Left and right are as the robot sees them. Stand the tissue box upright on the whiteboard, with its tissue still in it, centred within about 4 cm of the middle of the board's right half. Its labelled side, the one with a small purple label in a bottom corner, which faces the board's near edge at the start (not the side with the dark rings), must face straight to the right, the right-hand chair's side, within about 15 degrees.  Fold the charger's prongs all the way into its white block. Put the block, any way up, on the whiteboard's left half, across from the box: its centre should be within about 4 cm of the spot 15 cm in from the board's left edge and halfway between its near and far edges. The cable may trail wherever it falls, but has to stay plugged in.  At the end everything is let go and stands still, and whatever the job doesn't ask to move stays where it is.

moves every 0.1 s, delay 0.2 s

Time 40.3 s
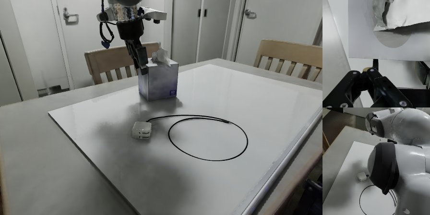C528 R487556421520597516543506410059e571457347

R543499515494495499500
R544499514495492500500
R544498512497490501500
R542498514498488503500
R542498515499488503500
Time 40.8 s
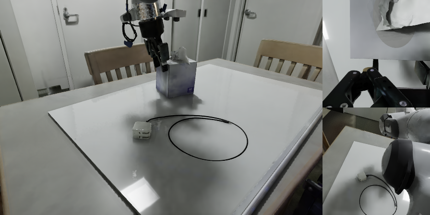C528 R505557428524597511546498411059e578451350

R542498517499487503500
R542498520500487503500
R538497521501488503500
R533497520501488503500
R526497517501489502500
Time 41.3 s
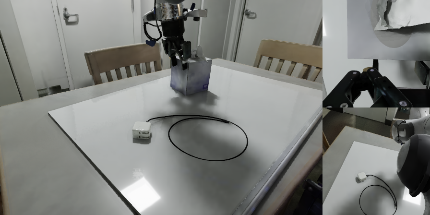C528 R521557435521597511555497417059e586444352

R515498512502491502500
R510498511502492502500
R507498511502493502500
R506498512502493502500
R506498514502493503500
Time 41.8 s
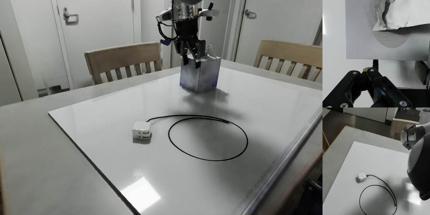C528 R531557438521597511560496420059e592440352

R506498514502493503500
R505498514502494503500
R505498513502494502500
R504498513502494502500
R501498512502494502500
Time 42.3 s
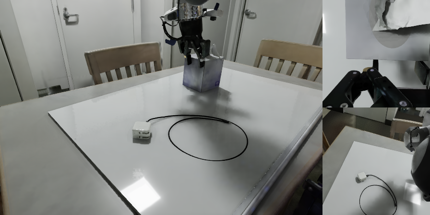C528 R534557440520597512563496422059e593439353

R499498510502495502500
R497498509502495503500
R496498509503496503500
R495497508503496503500
R495497508502496502500
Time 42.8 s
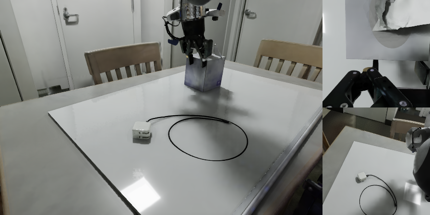C528 R536557441520597512564496423059e594439353

R496498507502496502500
R497498505
R498499503
hold
hold
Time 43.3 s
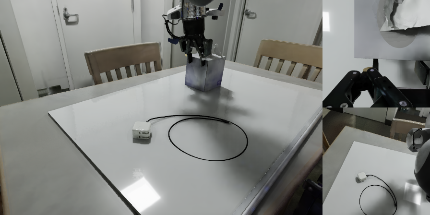C528 R535556443517597515567499425059e595439353

hold
hold
R487502503
R475503507
R466503517
R459504527
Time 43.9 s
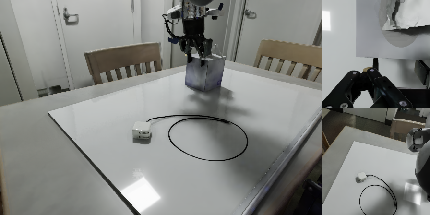C528 R533555443517597515567500426059e594440354

R458507535
R458509539
R459511542500502500500
R460511544502501502500
R470511544503501504500
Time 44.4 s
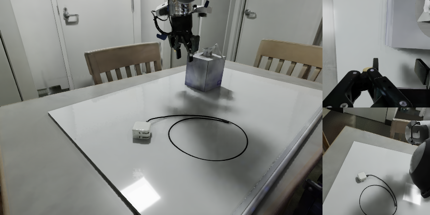C528 R520554454515597517567503426059e589451358

R480511544504501504500
R495510536503501502500
R506508529
R512507515498501499500
R516506503496501497500
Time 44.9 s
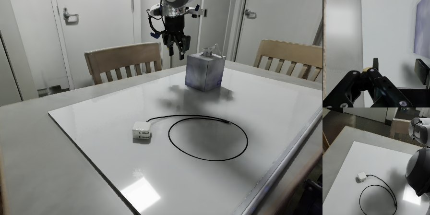C528 R518555466511597522567509426059e586461362

R514506486494501495500
R511506471492500494500
R511504458493500495500
R513502449494500495500
R519499444495501496500
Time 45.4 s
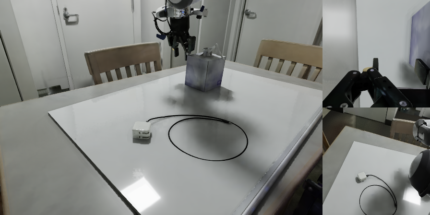C528 R523557466514597519567504426059e588459363

R524498443497502498500
R530498445498503499500
R536499448499504499500
R543499453499504499500
R547499457499504499500
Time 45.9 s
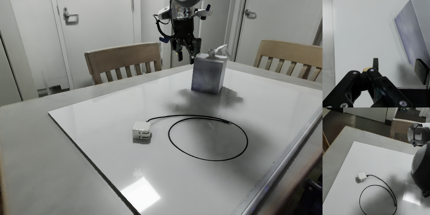C528 R529557448517597515569500428059e592445356

R550499462500504499500
R552498467500504500500
R553498473501504500500
R553497478501504500500
R554497484501503499500
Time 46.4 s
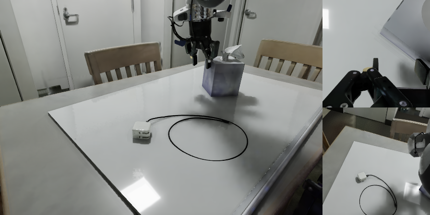C528 R543557438517598514569499427059e599434350

R553497489
R552497497
R550497505501500500500
R546497515501498500500
R543497524501496500500
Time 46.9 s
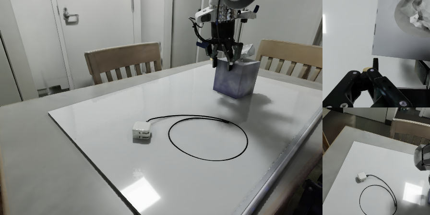C528 R561557433518597514567498426059e606427345

R529497519501497500500
R515498513
R497490498
R484482488
R478463481
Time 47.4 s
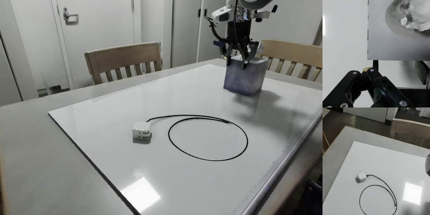C528 R572557438517597515569499428059e611424344

R475446477
R483453481
R491467486499503499500
R498484491498504499500
R501497494497504500500
